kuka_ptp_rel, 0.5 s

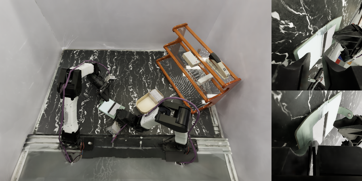R joints 71 106 37 32 10 -83, 198 77 21, 42 70 -58, 29 50 81, 2. L joints -9 132 92 -78 46 34, 284 149 31, -41 -67 -62, -30 -54 79, 22. Camera -179 -40 931, 51 0 -86, 1 -100 1

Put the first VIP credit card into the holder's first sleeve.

R: PTP_REL {A1 0.09, A2 -0.26, A3 -0.85, A4 0.80, A5 -0.08, A6 -0.09}
R: GRIP(0.0)
L: PTP_REL {A1 -0.14, A2 -0.08, A3 -0.12, A4 0.17, A5 0.06, A6 -0.18}
L: GRIP(21.8)
